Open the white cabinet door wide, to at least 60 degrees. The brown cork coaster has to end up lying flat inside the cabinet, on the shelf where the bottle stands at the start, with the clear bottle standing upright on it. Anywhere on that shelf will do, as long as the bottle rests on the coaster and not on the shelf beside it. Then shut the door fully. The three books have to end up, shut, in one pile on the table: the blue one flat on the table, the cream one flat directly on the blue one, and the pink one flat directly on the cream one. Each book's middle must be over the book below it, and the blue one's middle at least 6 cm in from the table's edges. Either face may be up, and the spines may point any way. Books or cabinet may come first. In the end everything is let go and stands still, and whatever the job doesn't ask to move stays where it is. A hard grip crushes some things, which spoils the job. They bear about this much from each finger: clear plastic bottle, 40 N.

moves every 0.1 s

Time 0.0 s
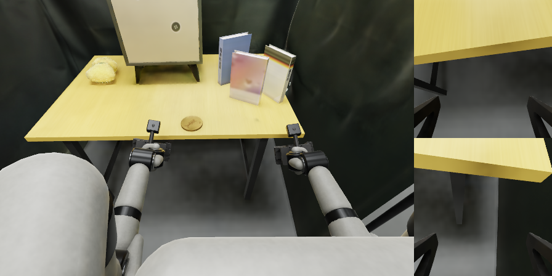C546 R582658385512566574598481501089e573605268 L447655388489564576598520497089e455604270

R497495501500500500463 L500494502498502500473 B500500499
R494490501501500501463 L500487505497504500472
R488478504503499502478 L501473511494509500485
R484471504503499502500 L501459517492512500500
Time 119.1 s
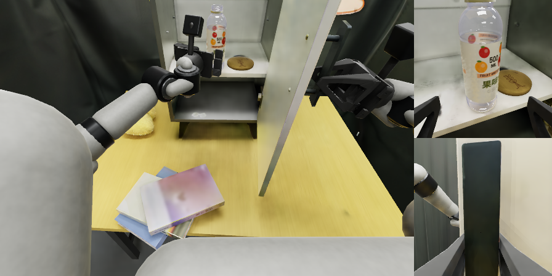C546 R548544331405470493493499600030e622566248 L503564404537509592593500463089e436566291

L508503520500495499500
L513505523499496499500
L512502527499496500500e536512515
L512497527e536510514
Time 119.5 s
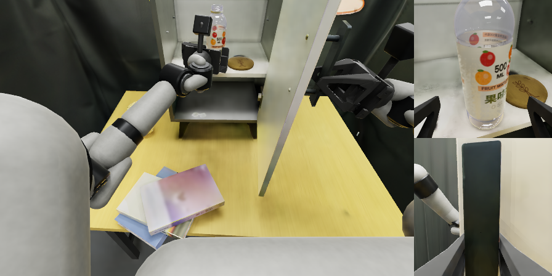C546 R548544331405470493493499600030e622566248 L506565414529509595595501470089e449572297

L512497525
L509503521
L506499519
L504492514e520503505
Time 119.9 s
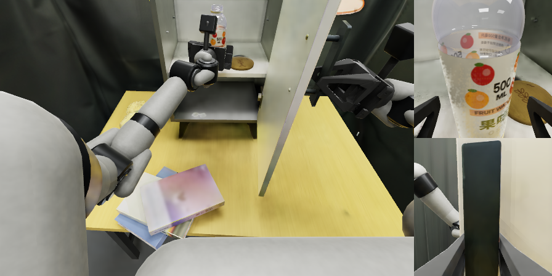C546 R548544331405470493493499600030e622566248 L509567422529511595595501470089e458572301

L502491510e518507502
L503500504
L505504500
L500503501
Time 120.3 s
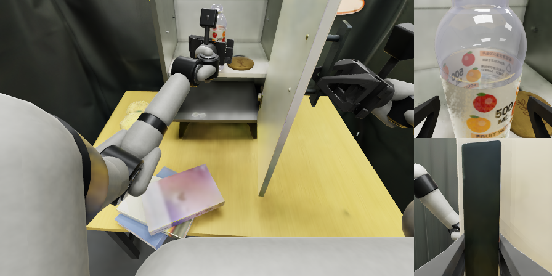C546 R548544331405470493493499600030e622566248 L510565424529509595596500470089e462574302

L499502501
L499502501
L499502501
hold
hold
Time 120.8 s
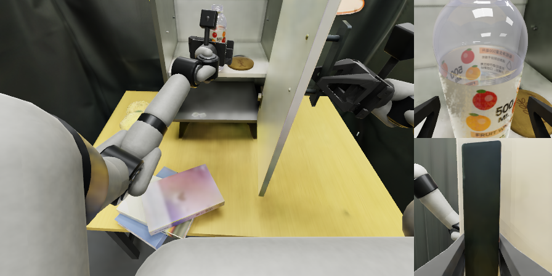C546 R548544331405470493493499600030e622566248 L510566424530509595595500470089e462574302

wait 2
L499500501500499500495
L499499502500499500495
L500498503501499500491
L499497503501500500491e510506499
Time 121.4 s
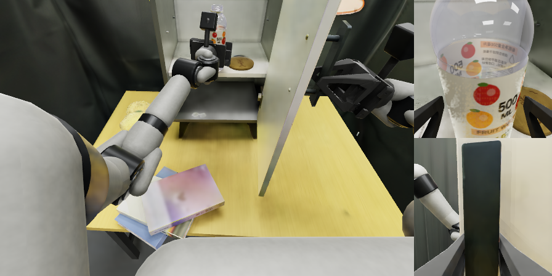C546 R548544331405470493493499600030e622566248 L510567425529510595596501470079e463574302

L500496502501500499491e509506499
L501498500500500498491
L504499499500500499491
L503498499500500499491
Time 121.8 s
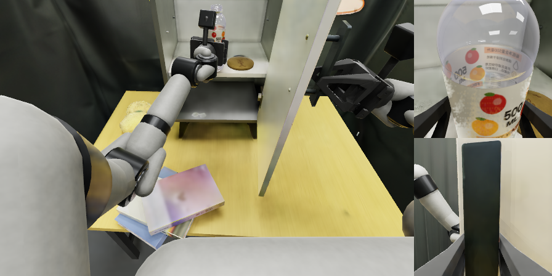C546 R548544331405470493493499600030e622566248 L509566426529509595596501471064e464575302

L503498499500500499491
L502498499500500499491
L501499499500500500492
L501499500500500500493
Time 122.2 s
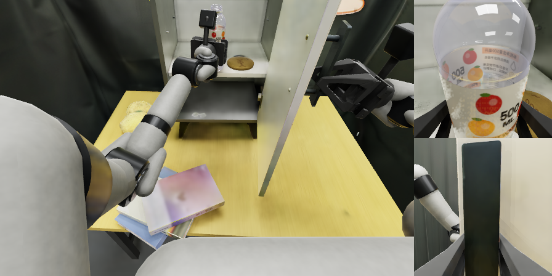C546 R548544331405470493493499600030e622566248 L509566425529509595596500471059e465575302

L501499500500500500495
L500499500500500500506
hold
L500496500
L500493500
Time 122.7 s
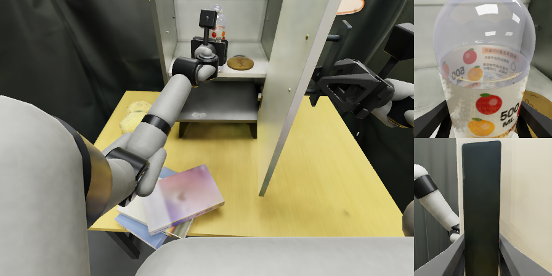C546 R548544331405470493493499600030e622566248 L510566425529510595596500471059e465575302

L501489500
L502484501e510501502
L509481504e517500504
L516483505
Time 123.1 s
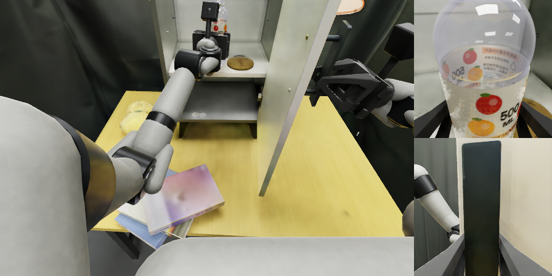C546 R548544331405470493493499600030e622566248 L512561426529509595596500471059e469575303

L524493507
L527497509
L530495509e530491506
L530492509e532491506
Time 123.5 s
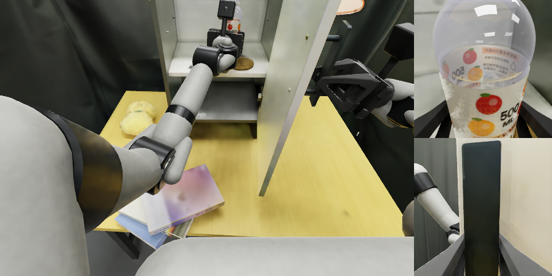C546 R548544331405470493493499600030e622566248 L521562429529511595596501471059e477572305

L529494509
L525498508
L516497506
L510497505
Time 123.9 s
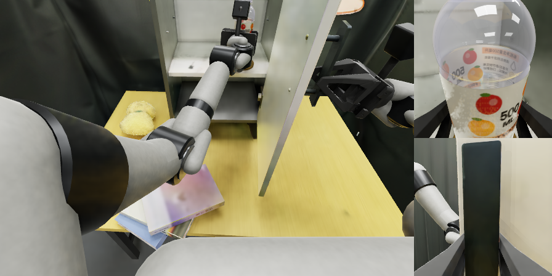C546 R548544331405470493493499600030e622566248 L532563431530511595595500470059e486568307

L503500503e511501498
L498502502e509505497
L500503500
L500504500
